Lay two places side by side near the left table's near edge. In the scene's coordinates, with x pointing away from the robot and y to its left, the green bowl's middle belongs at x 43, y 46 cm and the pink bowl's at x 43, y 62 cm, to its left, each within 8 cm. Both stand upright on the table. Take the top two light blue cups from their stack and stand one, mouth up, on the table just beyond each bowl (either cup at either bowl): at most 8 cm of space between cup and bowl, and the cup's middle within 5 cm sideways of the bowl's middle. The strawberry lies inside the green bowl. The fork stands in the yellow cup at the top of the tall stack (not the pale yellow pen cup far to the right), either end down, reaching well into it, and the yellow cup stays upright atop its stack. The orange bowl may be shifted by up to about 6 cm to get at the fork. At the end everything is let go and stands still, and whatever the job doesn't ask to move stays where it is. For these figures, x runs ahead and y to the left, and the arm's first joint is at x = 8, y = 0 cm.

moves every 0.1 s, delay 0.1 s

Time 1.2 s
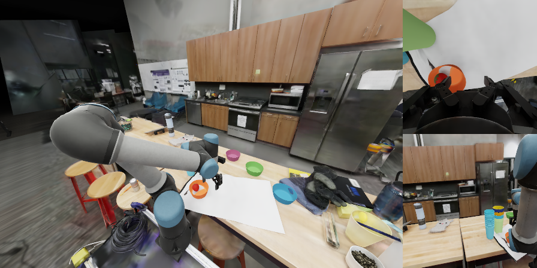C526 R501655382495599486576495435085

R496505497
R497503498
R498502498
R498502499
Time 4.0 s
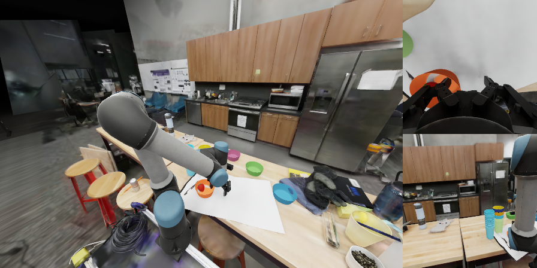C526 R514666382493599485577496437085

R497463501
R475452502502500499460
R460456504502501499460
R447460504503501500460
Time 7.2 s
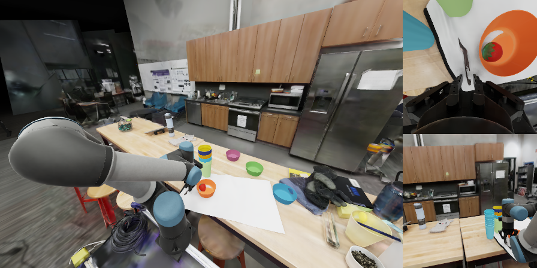C526 R468666391494600494567500426029

R498502498
R499502498
R499502499
R499502499
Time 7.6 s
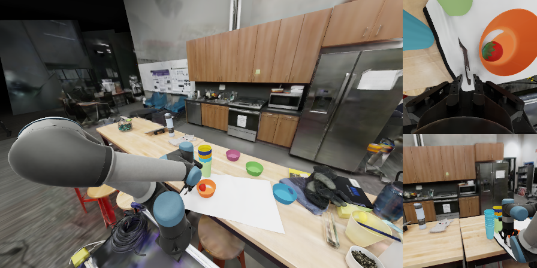C526 R468667391494600494568500426029

hold
hold
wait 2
R500501500501501500495
R500502501501501500495
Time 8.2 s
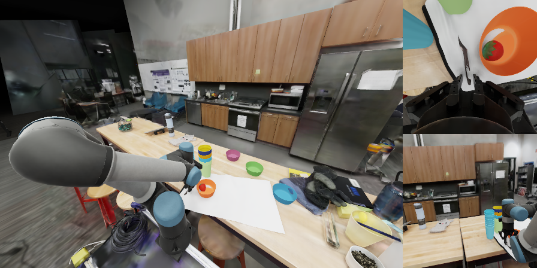C526 R468667390494600494567500426029

R500502501500502500495
R501502501
R501502500
R501502501500501500500
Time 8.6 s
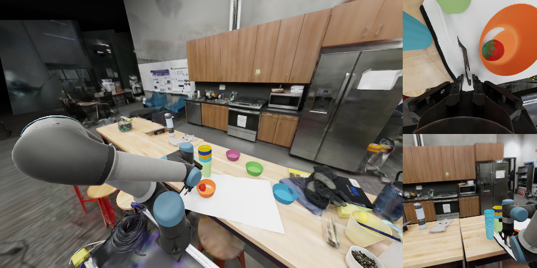C526 R468668391494600494566500425024

R500503501
R500502501
R500502500
hold
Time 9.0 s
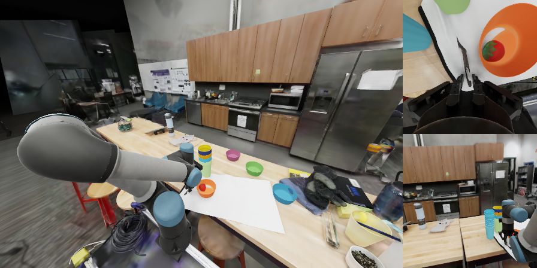C526 R468669391494600494565500424024

R500502500
hold
R500502500
R499502500
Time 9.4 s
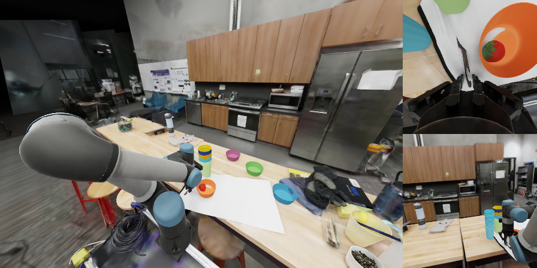C526 R468669391494600494565500424024

R499502500
R499502500
R500502499
R500502499
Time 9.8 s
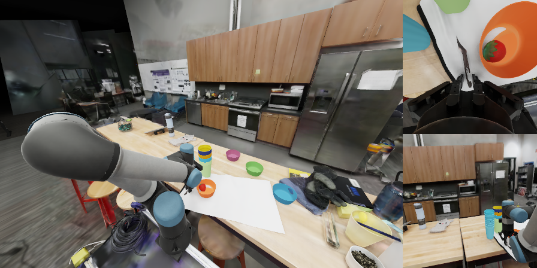C526 R468670391494600494565500424024

R500502500
hold
R499502500
R499502499
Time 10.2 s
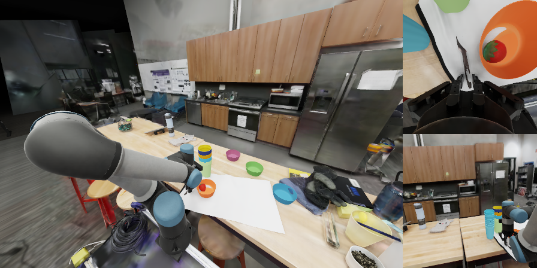C526 R468670391494600494565500424024

R499502499
R500500500
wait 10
R500499500
hold
hold
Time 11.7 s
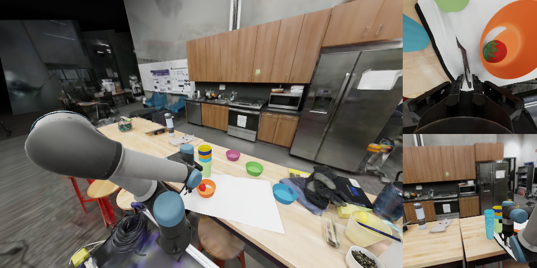C526 R468670391494600494565500424024

R501499501500500500476
R501499501500500500476
R500499500500500500478
R500500500500500500490
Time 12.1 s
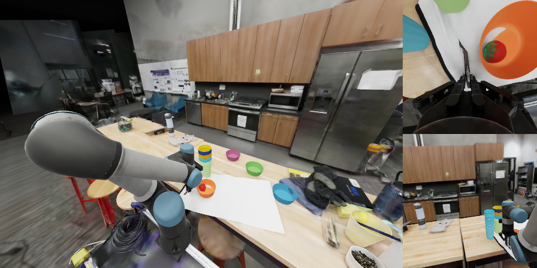C526 R468670391494600494565500424011

R500500500500500500489
R500501500500500500489
hold
hold
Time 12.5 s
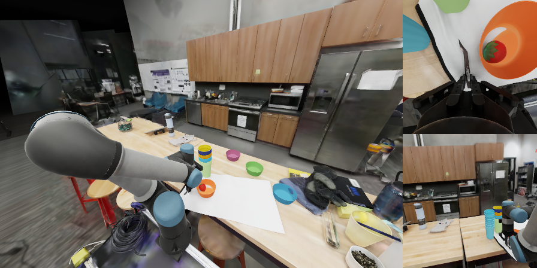C526 R468670391494600494565500424011

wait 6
R497482499
R495464498
R495446497499500501490
R496444496498501503490
R499447493494501509490
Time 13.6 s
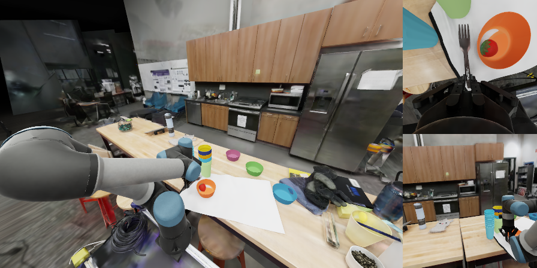C526 R466655390492599493565500424011

R500453490491502514490
R503457488488502517490
R503458488487503517490
R504458487487503518490
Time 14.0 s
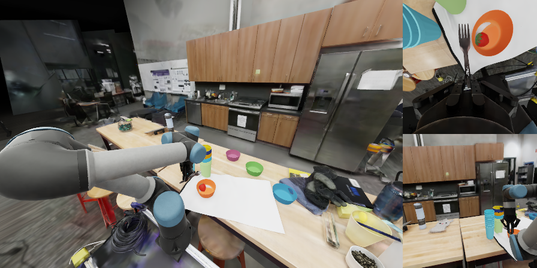C526 R466641386476595482564501423011

R503458487487503518490
R503458487488502518490
R503458488488502517490
R504458488488502517490
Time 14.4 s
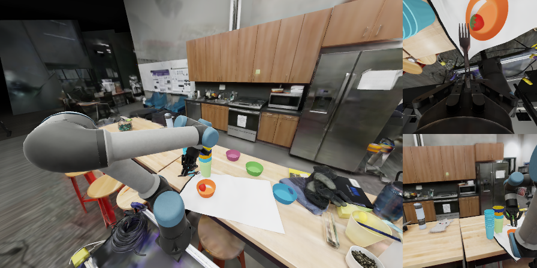C526 R466625380452581467561503420011

R505458489487503517490
R508456495487503517490
R511455501488503517490
R518453517489502516490
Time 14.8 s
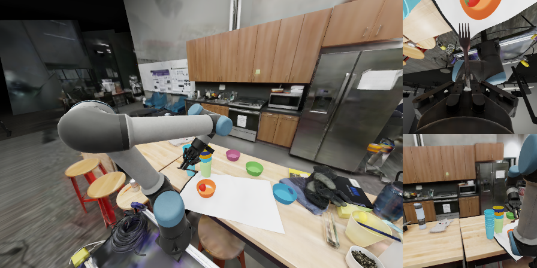C526 R468609378435563457557503418011

R522453529489502515490
R526455541490502514490
R526458543490502514490
R527460545490502514490
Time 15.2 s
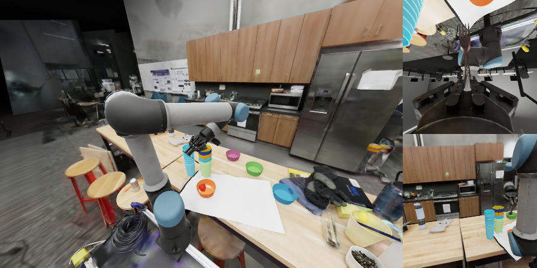C526 R477593390424544452555503416011

R527460544489502514490
R526460545490502514490
R526460545490502514490
R525463543491502513490
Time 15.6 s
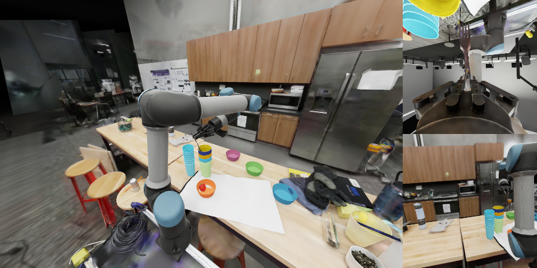C526 R485581404418526450553501415011

R524465540491502512490
R515479525494501508490
R506491511497500504490
hold
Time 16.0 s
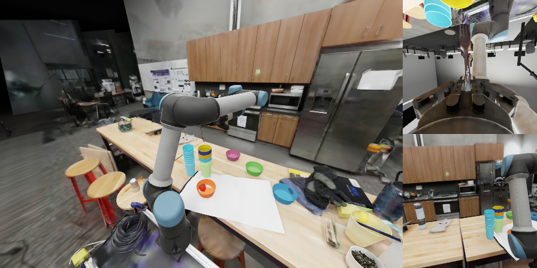C526 R492570416414509449551500414011

hold
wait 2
R502510502
R505538507
R508571511
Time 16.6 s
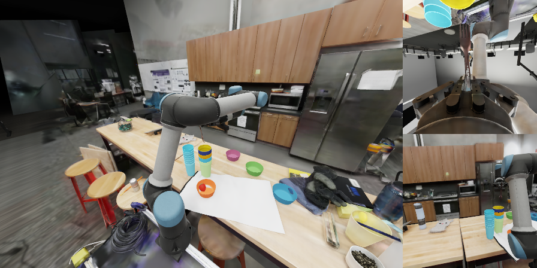C526 R492573416414510449551500414011

R506593512
R502590508
R498565504
R498531501
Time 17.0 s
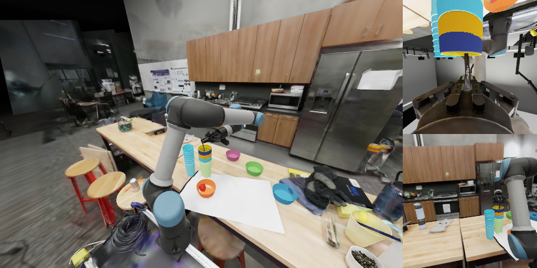C526 R494605420414510449551500414011

R499509500
hold
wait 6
R500505501
R501510501
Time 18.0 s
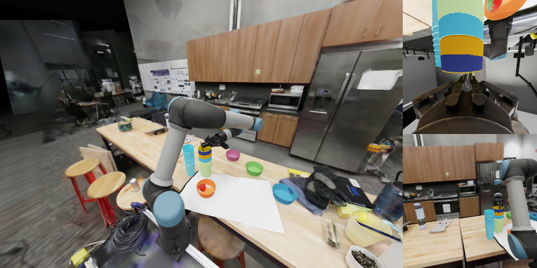C526 R494607420414509449551500414011

R501509501500500500518
R500504500500500500518
R500500500500500500518
R500500500500500500509
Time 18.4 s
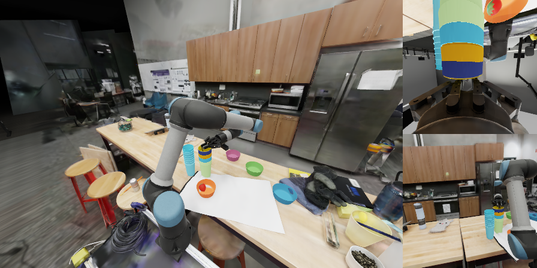C526 R494609420414509449551500414029

hold
hold
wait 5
R507484504
R514469508
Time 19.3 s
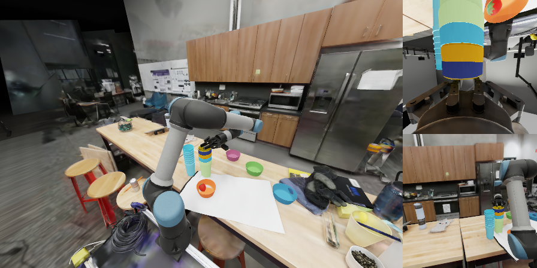C526 R494609420414509449551500414029

R513457494500503494500
R506458476500506489500
R498461458501509484526
R495464454501509482526
